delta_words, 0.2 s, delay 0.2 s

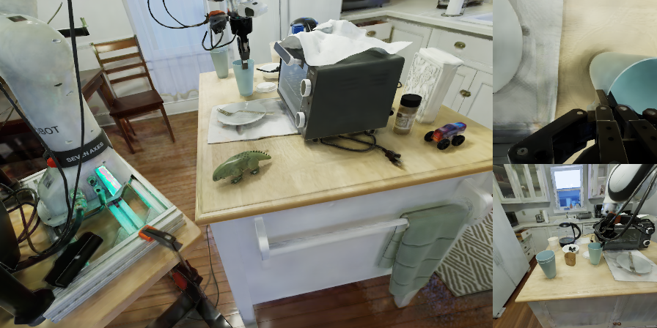R -35 266 933, -3 99 13, -18 -13 97, 2. Camera 396, -7 62 78, 99 11 0

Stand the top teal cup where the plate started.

R left 3 up 3 near 1 tipaway 0 close 2
